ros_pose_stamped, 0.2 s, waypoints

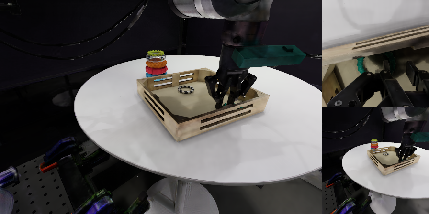R 579 -147 26, -1 0 -100, -87 50 1, 32. Camera 177 -329 267, 56 64 -52, 75 -66 -1
pose: {position: {x: 0.5787, y: -0.1472, z: 0.0262}, orientation: {x: 0.499, y: -0.866, z: -0.003, w: 0.005}}
gripper: {position: 0.0324}

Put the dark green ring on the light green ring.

pose: {position: {x: 0.5844, y: -0.1495, z: 0.0162}, orientation: {x: 0.500, y: -0.866, z: -0.003, w: 0.002}}
gripper: {position: 0.0331}
